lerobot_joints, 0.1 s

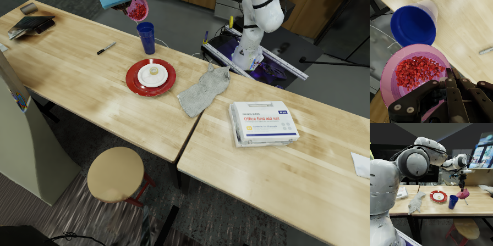R joints -20 24 -17 -78 -14 97 81, 507 -426 222, -28 -25 -93, 89 -43 -15, 4. Camera 875 428 724, -32 -36 -88, -75 66 1
{"j1.pos": -19.6, "j2.pos": 23.6, "j3.pos": -16.7, "j4.pos": -78.4, "j5.pos": -13.6, "j6.pos": 96.8, "j7.pos": 80.9, "grip.pos": 5}

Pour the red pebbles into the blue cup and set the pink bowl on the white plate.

{"j1.pos": -19.4, "j2.pos": 23.1, "j3.pos": -16.7, "j4.pos": -78.5, "j5.pos": -14.1, "j6.pos": 97.5, "j7.pos": 82.0, "grip.pos": 1}
